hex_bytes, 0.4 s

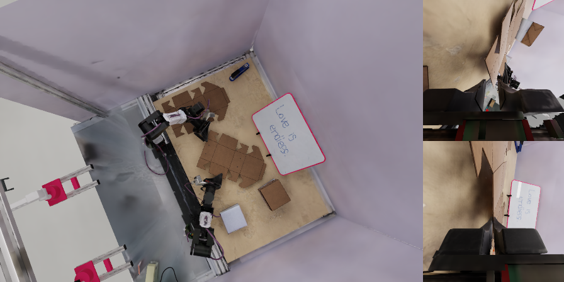R 51 1428 -74, 22 38 90, 34 -89 30, 2. L -36 1422 142, 63 49 -60, 52 -84 -15, 31. Camera 1490, 0 100 9, 100 0 0

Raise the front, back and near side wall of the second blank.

800800800800800800FFF8378408EE80A7F380AA90
